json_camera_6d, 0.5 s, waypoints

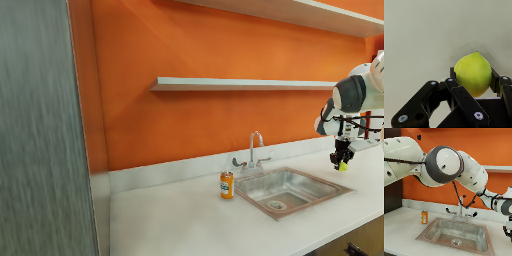R 795 207 994, 16 92 35, -95 23 -19, 47. Camera 522, -4 -99 -13
{"arm": {"position": [0.795, 0.207, 0.994], "rotation": [0.253, 0.301, -0.919, -0.954, 0.234, -0.186], "gripper": 0.047}}

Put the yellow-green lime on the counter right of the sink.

{"arm": {"position": [0.794, 0.223, 1.009], "rotation": [0.238, 0.313, -0.919, -0.958, 0.228, -0.171], "gripper": 0.008}}
